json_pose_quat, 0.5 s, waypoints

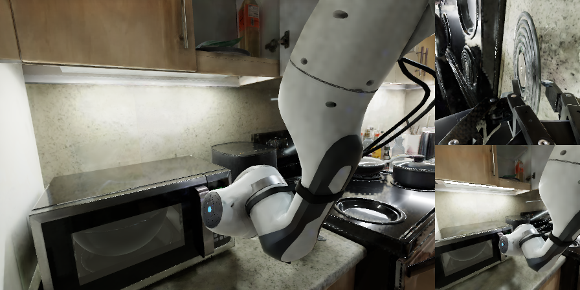R 531 -18 97, 12 -86 -50, -7 50 -86, 36. Camera 163 485 455, 80 -58 -15, -59 -81 -5
{"arm": {"position": [0.531, -0.018, 0.097], "rotation": [0.037, -0.060, 0.865, -0.497], "gripper": 0.036}}

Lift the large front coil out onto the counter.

{"arm": {"position": [0.528, -0.007, 0.067], "rotation": [0.037, -0.061, 0.865, -0.496]}}
